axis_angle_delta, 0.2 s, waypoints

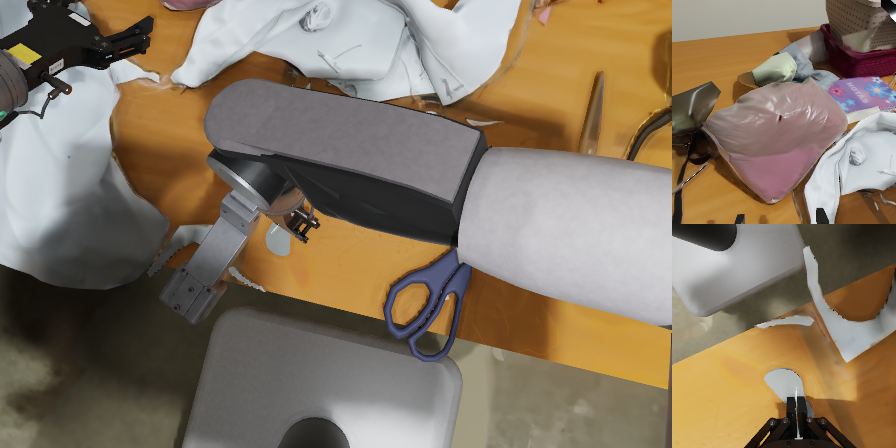R 318 101 12, -3 1 -100, 44 90 0, 0. L 465 305 129, 78 -26 -57, -31 -95 2, 70. Camera 214 9 764, 15 4 -99, 24 -97 -1

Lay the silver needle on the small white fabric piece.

right position: 0.1 0.0 0.0; rotation: 0.08 -0.85 0.52 0.1; gripper: 1.0
